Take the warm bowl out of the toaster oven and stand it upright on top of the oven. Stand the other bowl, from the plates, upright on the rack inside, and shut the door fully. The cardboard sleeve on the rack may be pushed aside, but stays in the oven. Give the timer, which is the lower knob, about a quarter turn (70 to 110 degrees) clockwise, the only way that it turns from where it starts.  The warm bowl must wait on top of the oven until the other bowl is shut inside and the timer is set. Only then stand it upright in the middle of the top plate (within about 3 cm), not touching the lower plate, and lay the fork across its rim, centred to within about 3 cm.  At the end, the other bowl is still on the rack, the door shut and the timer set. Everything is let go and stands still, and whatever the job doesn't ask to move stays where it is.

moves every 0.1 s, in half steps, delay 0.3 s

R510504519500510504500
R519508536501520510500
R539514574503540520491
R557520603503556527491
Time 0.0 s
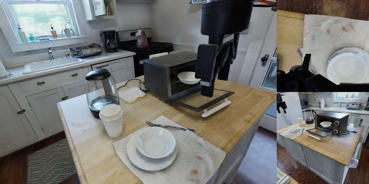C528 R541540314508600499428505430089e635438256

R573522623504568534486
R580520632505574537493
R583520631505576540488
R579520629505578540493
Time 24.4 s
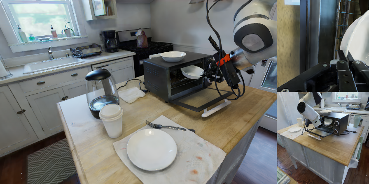C528 R576572417452562563465421550005e618452302

R474552554497502494496
R488550534498502495496
R494540524499502493496
R496528519498502495496
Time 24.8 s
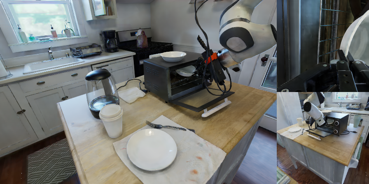C528 R571573427452561563465421550005e614457308

R496518519
R496514516500502496514
R497512514500502496507
R498512512500502496516
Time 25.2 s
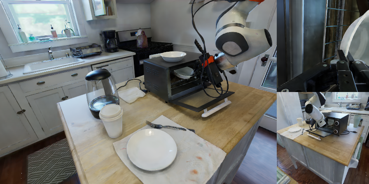C528 R571576428453562563465422551005e613460311

R500510509500502496507
R502512505499502497508
R503512504
R503514502
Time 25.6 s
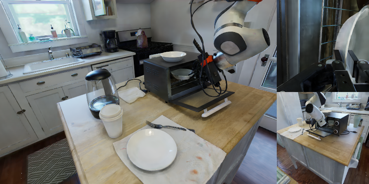C528 R570576429454562563464422551023e612460311

R503514502
R503514502
R503512502
R501508503
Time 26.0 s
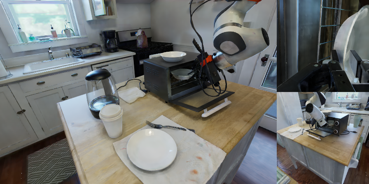C528 R570576429454562563464422551022e612460311

R501504503
hold
hold
hold
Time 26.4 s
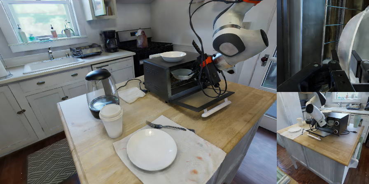C528 R570578429455563563463422551022e611461312

hold
hold
hold
R511476485
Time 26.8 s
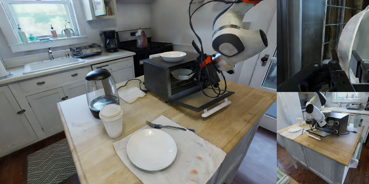C528 R570578430455563563464422552022e612461311

R518456471
R540438449
R557428426
R583436400
R602448383
R613462371500492500507
R615470367501488503507
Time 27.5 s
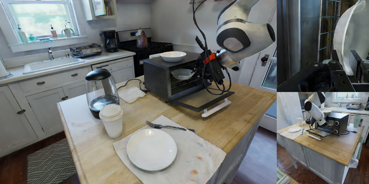C528 R577571426457563565465422552022e615456306

R612478365503484504521
R609484366503480504516
R602498369503480504526
R599510372503480504516
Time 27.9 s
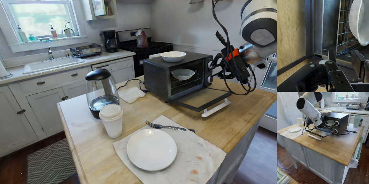C528 R595569412460566564464424555033e624447296

R574542399504482505515
R551568425503484506507
R510576466504486505500
R479576500503488504500
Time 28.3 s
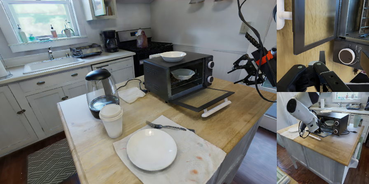C528 R613572397458566561461425554060e631443289

R458572527503492502500
R450568545503492502500
R447564550503494502500
R448562551502494501500
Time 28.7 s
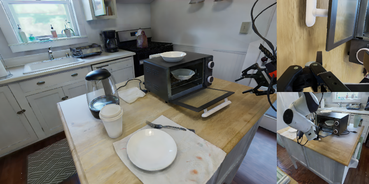C528 R615582394455565561461424553060e631445293

R462544536502494501500
R474528522502494501500
R485512510503494502500
R489502503505496503500
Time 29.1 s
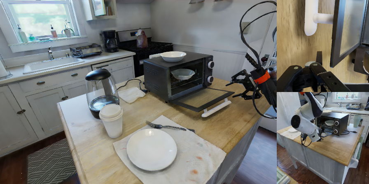C528 R609590401454566560461425553060e627450302

R489498499505496503500
R489496499505496503500
R491498495503496504500
R494500494
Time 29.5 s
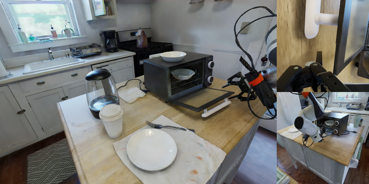C528 R608592402454566560460425552060e625452305

R498502495
R501502494
R501500494
R500500496
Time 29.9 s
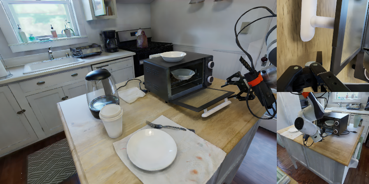C528 R607591403453564560460423551060e625452306

hold
hold
hold
hold
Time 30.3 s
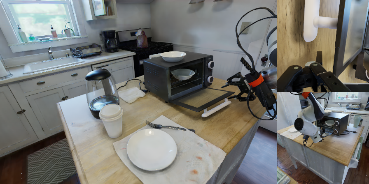C528 R607592402452564560460423551060e626452305

R498466503
R496434507500502500500
R490400517500506500500
R489378524498508499500
R478368536498510499500
R471366548498510499500
R462378564498510499500
